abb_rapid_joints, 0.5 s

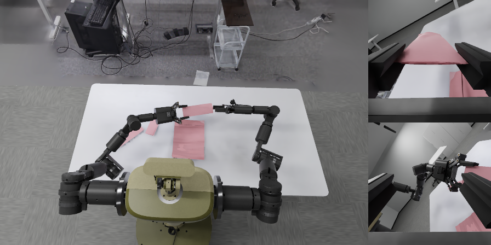R joints -53 73 108 -57 95 114 -32, 500 -205 335, 0 100 0, 64 0 -77, 76. L joints -113 -95 129 -91 -50 45 67, 544 -55 210, 35 -90 -25, -86 -20 -47, 58. Camera -142 -41 1379, 46 0 -89, 4 -100 2
T_ROB_R: MoveAbsJ [-52.7,72.9,107.8,-56.6,95.2,114.1,-31.9], vmax, fine, tool0;
T_ROB_R: g_MoveTo 76.2;
T_ROB_L: MoveAbsJ [-112.9,-94.6,128.8,-91.0,-50.5,44.6,66.5], vmax, fine, tool0;
T_ROB_L: g_MoveTo 57.7;

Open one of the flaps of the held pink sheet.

T_ROB_R: g_MoveTo 77.6;
T_ROB_L: MoveAbsJ [-122.2,-93.2,106.8,-86.0,-72.4,70.6,88.2], vmax, fine, tool0;
T_ROB_L: g_MoveTo 55.2;
